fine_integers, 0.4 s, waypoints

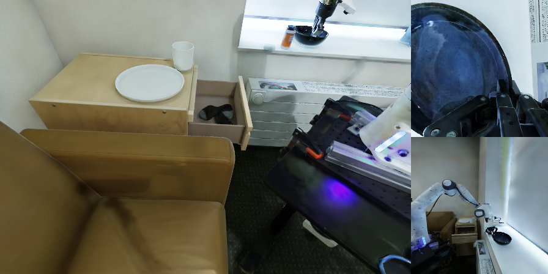R 466 -505 134, 9 -20 -98, -54 82 -22, 8. Camera 103 627 484, 46 -51 -72, -70 -72 6
46633,-50509,13413,-8836,29692,-3425,847

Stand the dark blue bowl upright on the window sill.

47273,-50762,12826,-8863,29270,-3410,35
